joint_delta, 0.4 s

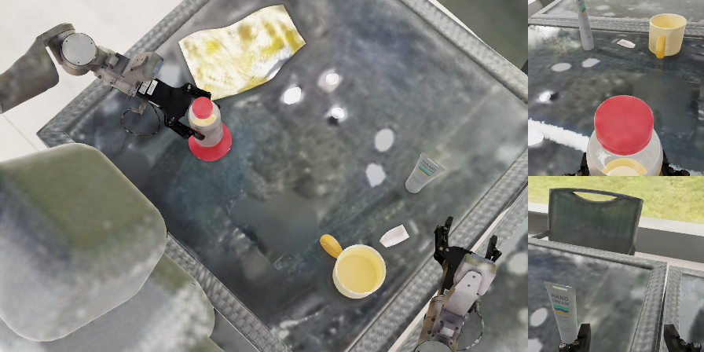R joints -16 11 26 -110 4 20 39, 464 -331 198, 92 27 -29, 28 -96 0, 70. L joints 10 50 15 -92 -26 -12 -57, 349 173 116, 26 -90 -36, -96 -26 -4, 59. Camera 51 -226 1322, 23 19 -96, 65 -76 0

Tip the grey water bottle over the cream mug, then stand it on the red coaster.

L485486511530492498482459
